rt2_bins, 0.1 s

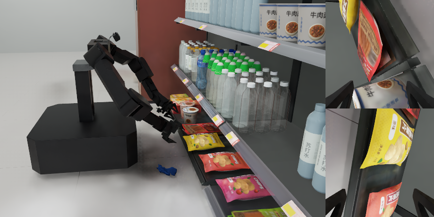R 437 -257 133, 73 27 -62, 59 22 78, 86. L 486 161 97, 59 -63 -51, -34 38 -86, 69. Camera 142 -1757 858, 12 93 -34, 99 -13 0

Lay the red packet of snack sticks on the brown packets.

0 128 128 128 128 128 128 33 128 128 128 128 128 128 76
